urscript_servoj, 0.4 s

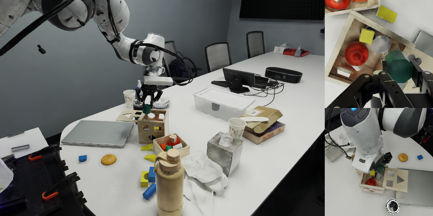R joints -16 49 29 -90 -22 124 -50, 649 108 203, -16 6 -99, -92 36 17, 38. Camera 126 -650 646, 57 69 -44, 77 -64 -1
servoj([-0.2735, 0.8527, 0.5004, -1.5630, -0.3788, 2.1616, -0.8801])
rq_move(144)

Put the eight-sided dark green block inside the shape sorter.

servoj([-0.2339, 0.9916, 0.4573, -1.4519, -0.4065, 2.1858, -0.9162])
rq_move(254)
